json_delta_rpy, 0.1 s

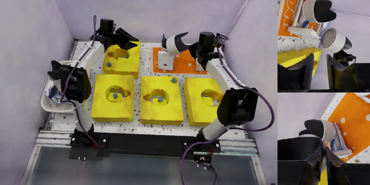R 492 -244 229, 86 -11 -49, -48 -51 -72, 9. L 502 69 247, 57 -67 -47, 32 -35 88, 26. Camera -165 18 893, 47 3 -88, 4 -100 -1

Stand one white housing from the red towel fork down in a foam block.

{"right": {"position": {"x": -4.1, "y": 10.0, "z": -2.4}, "rotation": {"roll": 2.8, "pitch": -0.4, "yaw": -0.1}, "grip": 0.00}, "left": {"position": {"x": 1.4, "y": -4.8, "z": 3.7}, "rotation": {"roll": -1.9, "pitch": 0.3, "yaw": 0.3}}}
